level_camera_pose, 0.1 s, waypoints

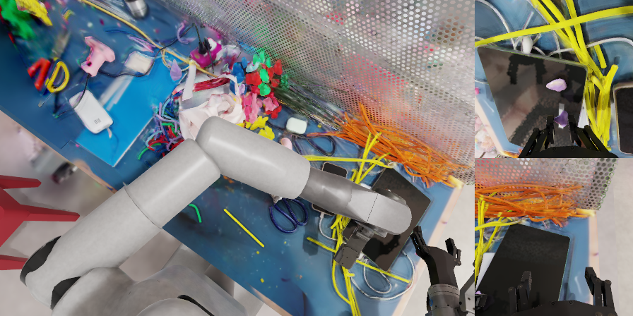R 478 728 -20, 31 55 77, 93 1 -38, 72. L 345 793 25, 30 95 -2, -80 26 55, 19. Camera 846, 0 97 24, 100 0 0
R619682245531555577593501462072 L586698256530595498420526555019

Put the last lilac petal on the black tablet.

L587702255529596496420527553013
